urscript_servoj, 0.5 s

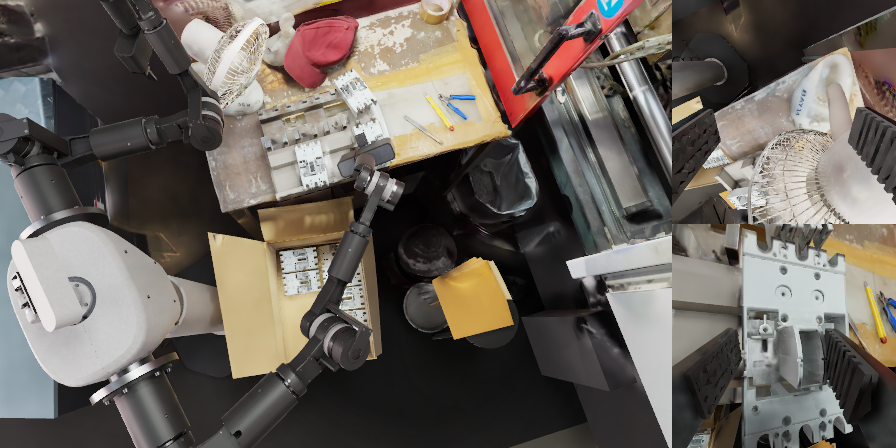R joints -12 103 39 -31 56 64 -47, 728 76 139, 39 44 -81, 92 -23 32, 51. L joints -2 107 -119 -99 110 151 -44, 341 501 292, -1 -2 -100, 65 76 -2, 80. Camera 413 -279 1342, 10 17 -98, 86 -51 0
servoj([-0.2131, 1.7916, 0.6750, -0.5331, 0.9838, 1.1187, -0.8233]) # right
rq_move(91) # right
servoj([-0.0372, 1.8651, -2.0756, -1.7201, 1.9256, 2.6318, -0.7693]) # left
rq_move(0) # left

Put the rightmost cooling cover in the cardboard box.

servoj([-0.1906, 1.6019, 0.7202, -0.7629, 1.1988, 1.3673, -1.0976]) # right
rq_move(222) # right
